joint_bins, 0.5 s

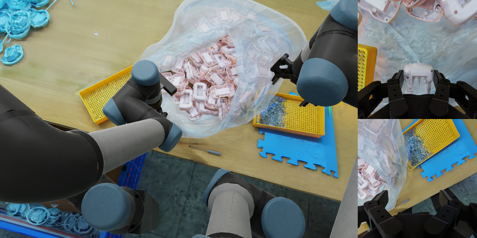R joints -205 -117 116 -89 -90 17, 328 -234 308, -1 1 -100, -67 -75 0, 85. L joints -212 -87 144 -146 -90 9, 356 160 26, 0 0 -100, -66 -75 0, 49. Camera -25 42 936, 37 2 -93, 8 -100 1

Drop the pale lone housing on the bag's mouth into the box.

128 128 128 128 128 128 255 128 107 121 156 128 128 27
